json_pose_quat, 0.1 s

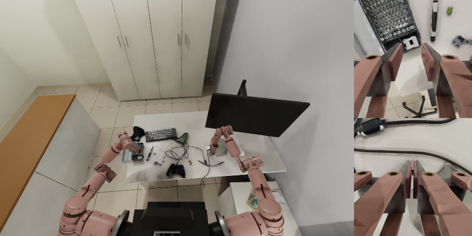R 515 -306 33, -1 1 -100, 100 6 -1, 2. L 474 297 135, 12 -3 -99, -25 -97 0, 27. Camera -53 -36 1205, 64 2 -77, 1 -100 -1
{"right": {"position": [0.515, -0.306, 0.033], "rotation": [0.006, -0.685, -0.729, 0.001], "gripper": 0.002}, "left": {"position": [0.474, 0.297, 0.135], "rotation": [0.008, 0.990, -0.125, 0.063], "gripper": 0.027}}

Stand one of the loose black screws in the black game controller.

{"right": {"position": [0.514, -0.305, 0.037], "rotation": [0.006, -0.670, -0.742, 0.000], "gripper": 0.001}, "left": {"gripper": 0.028}}
